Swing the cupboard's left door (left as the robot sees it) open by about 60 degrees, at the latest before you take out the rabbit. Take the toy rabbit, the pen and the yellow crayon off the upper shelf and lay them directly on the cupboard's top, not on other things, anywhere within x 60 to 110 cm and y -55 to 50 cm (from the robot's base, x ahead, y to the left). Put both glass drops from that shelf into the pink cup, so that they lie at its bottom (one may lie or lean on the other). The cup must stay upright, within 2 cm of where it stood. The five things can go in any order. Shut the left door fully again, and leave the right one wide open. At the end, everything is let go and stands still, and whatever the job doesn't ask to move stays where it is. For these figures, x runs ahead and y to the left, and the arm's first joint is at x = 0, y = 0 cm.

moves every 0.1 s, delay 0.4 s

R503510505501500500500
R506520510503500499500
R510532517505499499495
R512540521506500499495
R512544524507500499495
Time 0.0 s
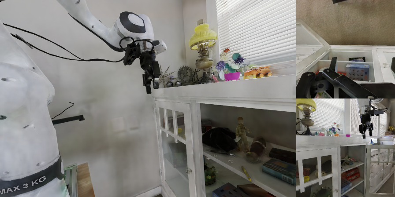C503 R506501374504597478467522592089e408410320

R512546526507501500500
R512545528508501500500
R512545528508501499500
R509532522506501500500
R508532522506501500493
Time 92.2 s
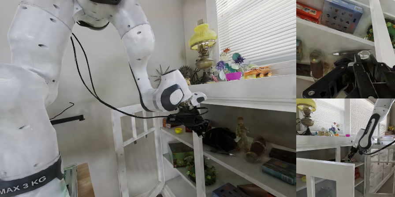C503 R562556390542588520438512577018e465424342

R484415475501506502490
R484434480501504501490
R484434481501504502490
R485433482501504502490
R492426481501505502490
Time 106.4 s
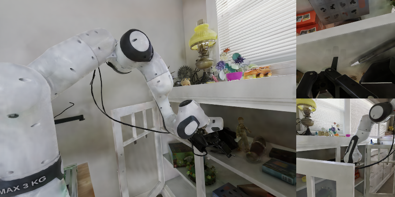C503 R593588399556582513487494599085e485461367

R509509507
R509506507499501499483
R508505507499501499483
R508504506499501499470
R506505505498500499480
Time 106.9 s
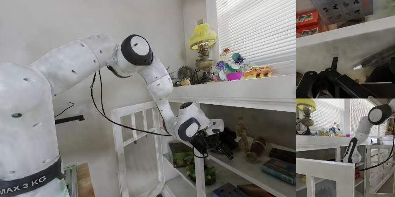C503 R594591399556582510487496599085e485465369

R505506504498500499466
R504506503498500499473
R503507503498501500466
R503508502498501500476
R503508502498501500485
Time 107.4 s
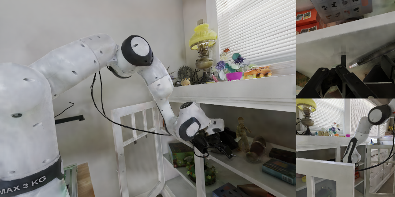C503 R595590400557582511488496599056e485465369

R503507503498500499495
R503506505
R504504505
R504503504
R503503501
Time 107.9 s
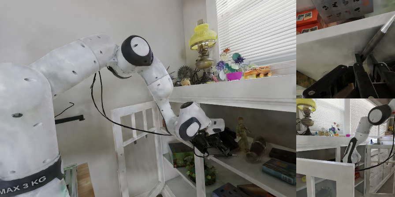C503 R595590399557582510488496599017e485465370

R501503499
R500503498
R499503497
R499503497500500501483
R499503497500500501483
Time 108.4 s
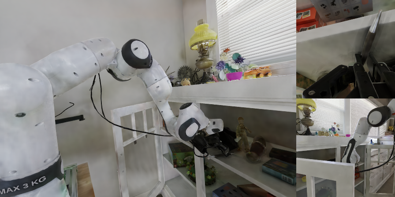C503 R596591401558581509488497599017e484467372

R499503498500500501487
R499502499500500501488
R499502499500500501488
R499502499500500501488
R499502499
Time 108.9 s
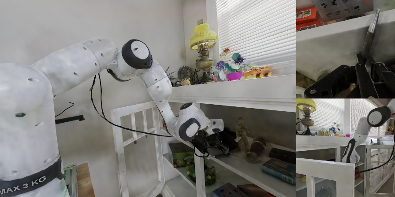C503 R597591401558581509488498599012e484467372

R499502499
R499502499
R499502499
R499502499
R499502499
R499502499
R499502499
R499502499
R499502499
R499502499
R499502499
R499502499
R499502499
R499502499
R499502499
R499502499
R495493498
R491483497
R479477491
R466470485
R461467483501499501490
R456464480502498501490
R455462478503497501490
R454461473504497500490
R462463478503497500490
R461464478503496499490
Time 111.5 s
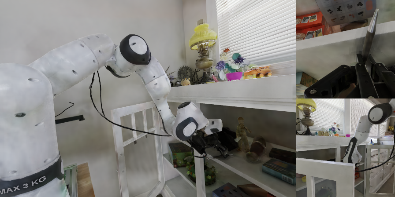C503 R591590396556582508488499599012e483462371

R459464479503496499490
R455464477504495499490
R462466482503496499490
R462463480503496499490
R462459480503496499490
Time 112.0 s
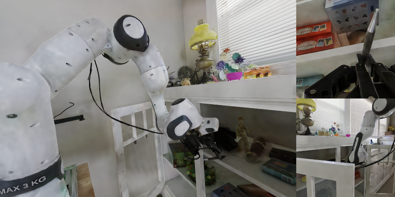C503 R580585386554584509488497599012e482451362

R458457479504495499490
R465460483504496498490
R462447480503496498490
R460435478503496498490
R462419482502495497490
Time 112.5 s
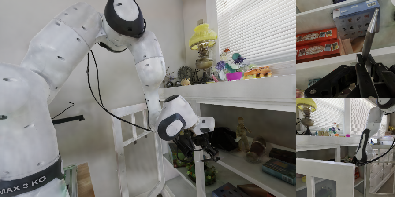C503 R569581377552585512485495599012e481441353

R468430488502496497490
R470424490501496498490
R475420496500496498490
R480411497500496498490
R483428499500497498490
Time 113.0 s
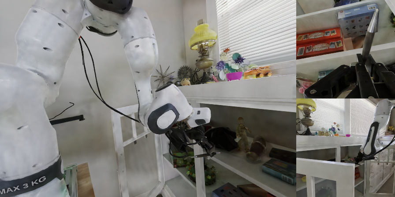C503 R560567368552584515482494598012e472429342

R483425497499497497490
R483424497499498497490
R485417497498497497490
R486410496498497496490
R487430496498498496490
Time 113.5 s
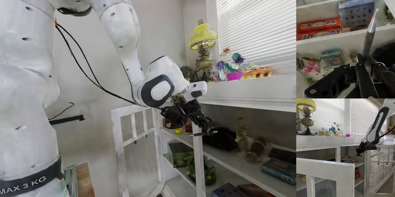C503 R558544367553584516479494598012e452415334

R488429496498498496490
R489429496498498496490
R495421496498498496490
R499414495498498495490
R514417492498497496490
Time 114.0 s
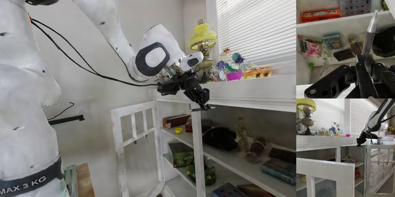C503 R557519366554583516477496597012e431409327

R528424488498497496490
R539447487499498497490
R546468489500498499490
R549484493
R540493498
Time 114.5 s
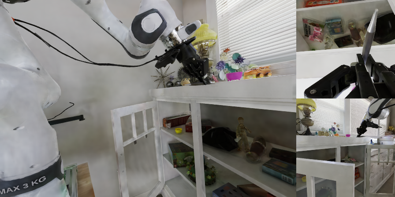C503 R559492365556582515474500597012e418408323

R542496499502498500490
R544496499502498500490
R548494496502498499490
R540493497
R542493497501499499490
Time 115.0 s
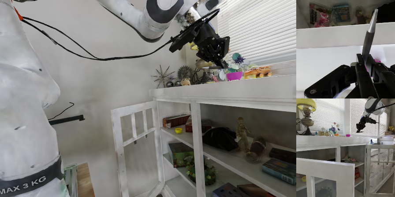C503 R573482359556581515472501596012e425408323

R544493497502498499490
R549492495
R541491495
R543494495501499499490
R545496496
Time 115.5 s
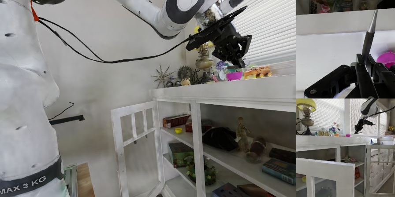C503 R587484357555582517470500595012e438410326

R547497495
R540496494
R533501496
R525504499
R520505501501500499490
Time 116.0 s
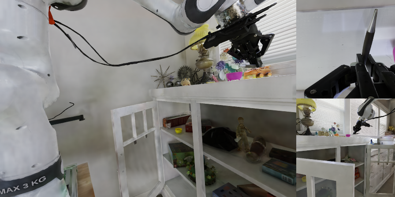C503 R601485356554582520468498595012e451414330

R517504501
R514501500
R511496499
R508495499
R506495500
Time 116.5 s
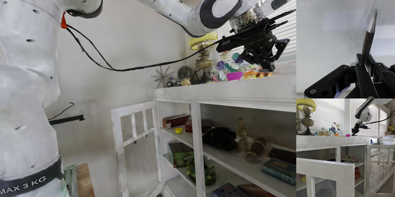C503 R611490356553582520467497594012e461419333

R504496500
R504497500501501497490
R504498500501501497490
R504498500500501497490
R504498500500501497490
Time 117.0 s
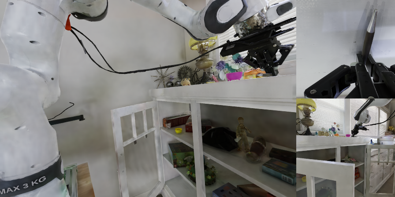C503 R614494356552583521467497594012e464421334

R504498500500501497521
R504498500500501497521
R504498500500501497520
R504497498500502497510
R504497496500502497500
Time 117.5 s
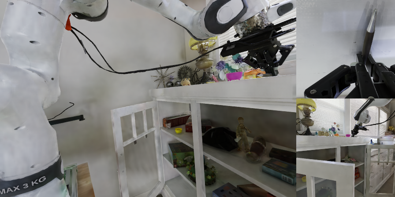C503 R614494356552583521467497594012e464421334

R503497496
R501497498
R499497499
R498497501
R498497501
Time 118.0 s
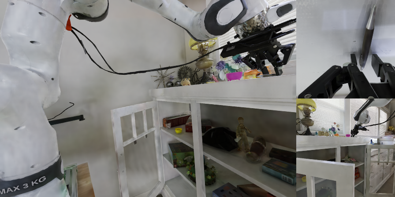C503 R615494356553582521467497594032e465421334

R497497501
R497497501
R497497501
R497497501
R497497500
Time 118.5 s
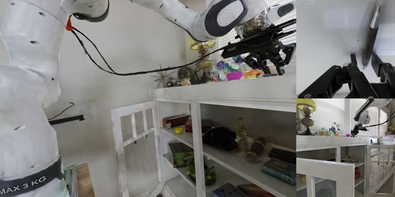C503 R615494356555581520467498595032e465421334

R497498500
R497499500
R498499500
hold
hold
hold
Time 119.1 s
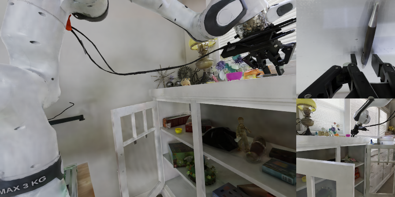C503 R615493356555581521468498595032e464421334

hold
R498489499
R495478498
R482467504499498502500
R469461511497495504500
R459468518496493506500
R453478523495493506500
R451489524495493507500
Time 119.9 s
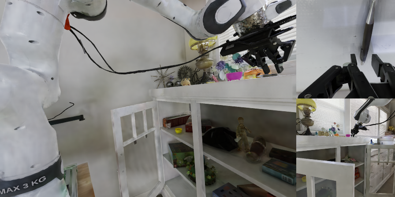C503 R614490356555581521468497595032e462420333

R461497517496494506500
R462499517496494506500
R462498516495494506500
R458496519494493506500
R466496516495495505500
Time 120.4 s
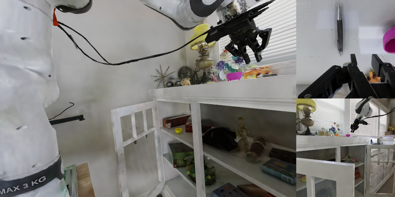C503 R602479364550584522461499592032e452415331

R464495517496495505500
R462495517496494505500
R458495519495493506500
R466496514495495505500
R465496516495495504500
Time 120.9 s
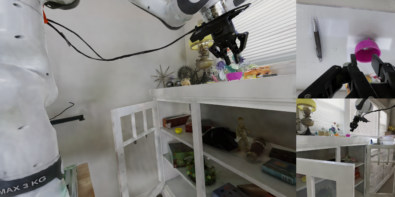C503 R589478372543587523454500589032e445412330

R464498517495495504500
R461499521495495505500
R468499516496496504500
R468500517496496504500
R467502517496497504500
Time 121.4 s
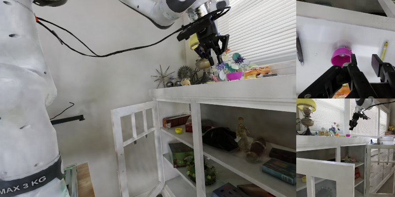C503 R576476379537590522447501585032e438410328

R463504521496496504500
R470503516497497503500
R469504517497497502500
R468506518497498502500
R465508522496498503500
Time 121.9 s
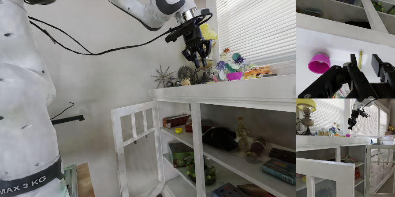C503 R563476388532592522441501581032e432409327

R471506517497498502500
R471507518497498502495
R470507519497499502495
R467509522497499502500
R474507518497499502500
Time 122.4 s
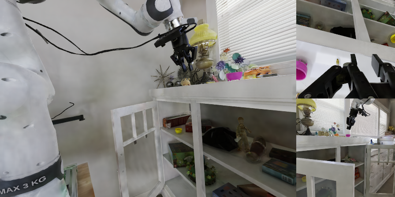C503 R551478397529593521438501578032e427408326

R473507519497498502500
R472507519497498502500
R469508523497498502500
R475506518497499501500
R473506519497499501500
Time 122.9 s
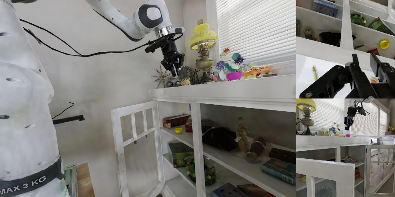C503 R540482407526594520436501577027e423408326

R472506520497499501500
R469508523497498502500
R475506518497499501500
R475506519497499501494
R474506520497499501494
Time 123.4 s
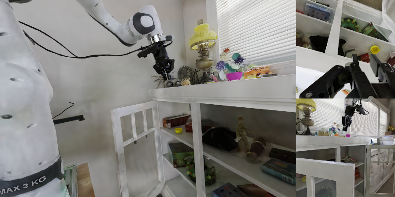C503 R529485415524595520433501575027e421408326

R470507524497498502500
R476506520498498502500
R475506521497498502500
R475507522497499502500
R471509527497499502500
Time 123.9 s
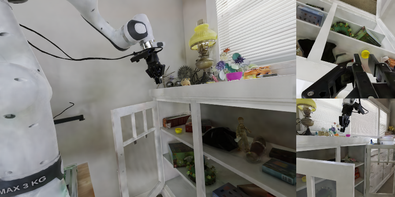C503 R517489424522596519431501573021e420408327

R477508523497499502500
R477509524497498502500
R477510526497498502500
R473511529497498502500
R479509525497499502500
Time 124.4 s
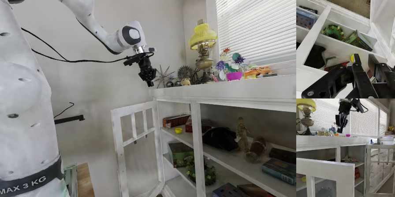C503 R505491433519596518429501571021e419408328

R479508528497499502494
R478508530498498502494
R475508535498498502500
R481506531498498502500
R480506532498498502500
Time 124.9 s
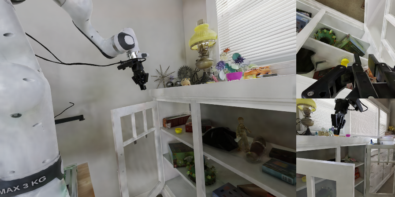C503 R493495441517597517427501569020e419409330

R479507534498498502500
R475508537497498503500
R481506532498499503500
R479507533497499503500
R478507534497498503500
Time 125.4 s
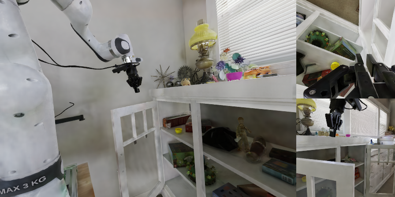C503 R482499449516598516425501566014e421409333

R474509537497498503500
R479507532497499502500
R479509533497499502495
R478510534497499503495
R474512537497498503500
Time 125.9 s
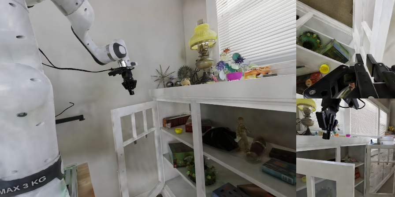C503 R472502458513598515423501564014e424410338

R480510531497499503500
R482516531497499502500
R483521531497500502500
R480527533497500502500
R485523530498500502500
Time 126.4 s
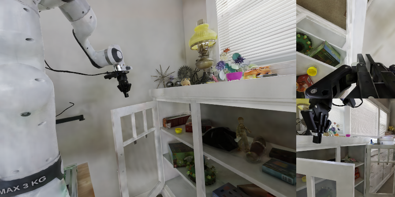C503 R460506468511598514421500562009e428411344

R487528529
R490533528
R490539529
R493533526
R504529510
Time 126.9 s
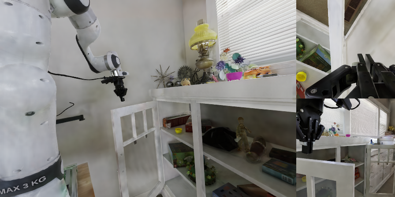C503 R451513475510599512421501561009e432414352

R517524495501501500500
R523519487
R529515476502500498500
R532509468502499497500
R531504465502499497500
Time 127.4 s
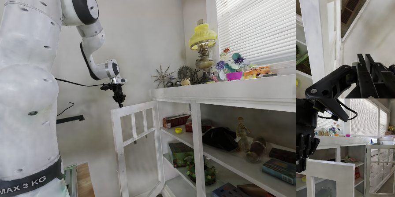C503 R447525478508599511420500561009e436417358

R532500461503499497500
R531498459503499498500
R530500457502500498500
R532500455503500498500
R532499455504500497500
